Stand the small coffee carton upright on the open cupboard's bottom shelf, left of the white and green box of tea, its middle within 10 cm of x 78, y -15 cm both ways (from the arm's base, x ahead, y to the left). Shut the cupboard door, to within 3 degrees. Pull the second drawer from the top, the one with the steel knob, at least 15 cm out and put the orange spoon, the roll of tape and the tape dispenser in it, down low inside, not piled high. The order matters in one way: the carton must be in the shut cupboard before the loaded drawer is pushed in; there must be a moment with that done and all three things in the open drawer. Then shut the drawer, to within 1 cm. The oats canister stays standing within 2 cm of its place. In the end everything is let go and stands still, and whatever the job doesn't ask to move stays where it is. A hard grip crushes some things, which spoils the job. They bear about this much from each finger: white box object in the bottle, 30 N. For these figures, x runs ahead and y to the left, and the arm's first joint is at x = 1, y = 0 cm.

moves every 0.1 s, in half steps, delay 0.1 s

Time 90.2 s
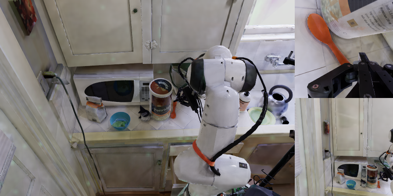C546 R542752485436573525454437563000e560618392

R499496496
R499496497
R499496497
R487514500504512499500
R478528504506522500500
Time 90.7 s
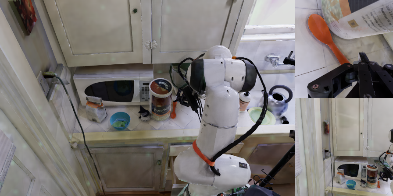C546 R542752485436573525454438563000e560618392

R476534503509524499500
R479546500508516496500
R488550498506508495500
R497550501506504495500
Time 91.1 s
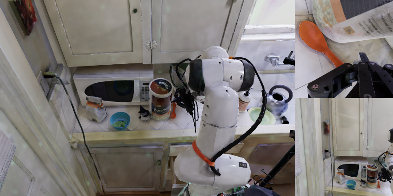C546 R537755485437571532461436566000e559619393

R503548503506504495500
R504546508506504495500
R503542509506502495500
R500540513506502495500
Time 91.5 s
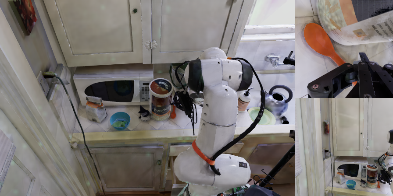C546 R537760484438571532461436567000e558621395

R500538515506502495500
R502536515506502495500
R502532513506502495500
R504526514506502495500
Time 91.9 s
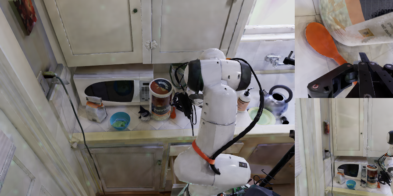C546 R537762485438571532461436567000e559622396

R505522512506502495500
R503520511506502495500
R503520509506502495500
R503520509506502495500
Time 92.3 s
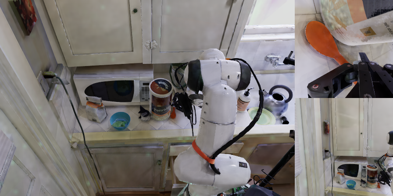C546 R537763485438571532461436567000e559623397

R504518508505502497500
R503512505
R503506505
R503500503
